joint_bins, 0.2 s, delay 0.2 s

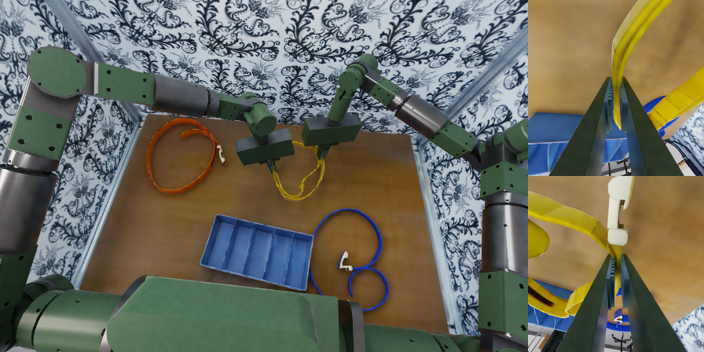R joints 1 74 6 -71 95 98 40, 506 -179 133, -11 3 -99, 27 -96 -6, 6. L joints 155 -101 -136 -76 -145 45 -68, 443 -27 127, -4 -24 -97, 22 -95 22, 6. Camera 65 -34 829, 44 4 -90, 10 -99 0

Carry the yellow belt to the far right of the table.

127 126 127 130 126 127 124 0 132 123 129 135 128 128 126 0
